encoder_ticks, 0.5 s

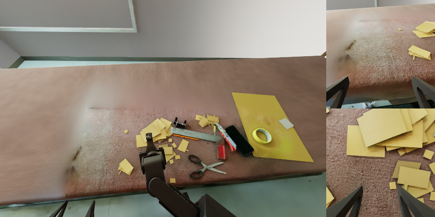R joints -51 2 63 -67 -41 -42 70, 559 23 57, 41 9 -91, 20 -98 0, 55. L joints -16 -13 9 115 14 -4 -31, 376 291 76, 94 -1 -35, -2 -100 -3, 99. Camera 426 -17 658, 55 -2 -84, -1 -100 1
1468,2069,2765,1280,1577,1565,2845,55,1869,1901,2156,3355,2208,2003,1692,99

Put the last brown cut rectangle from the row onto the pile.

1466,2089,2731,1307,1594,1456,2851,57,1869,1901,2156,3355,2208,2003,1692,99
